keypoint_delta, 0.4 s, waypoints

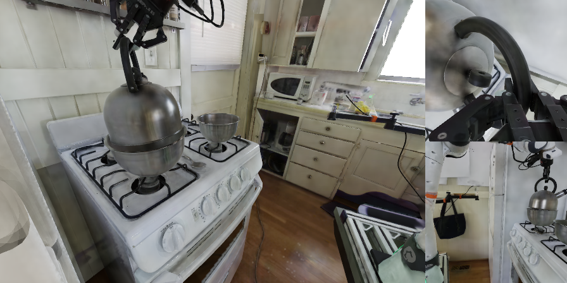R -208 -18 447, -61 79 -10, -77 -62 -15, 18. Camera 331, 2 43 90, 100 -4 0

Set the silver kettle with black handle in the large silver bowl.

R502529498486487496515510501
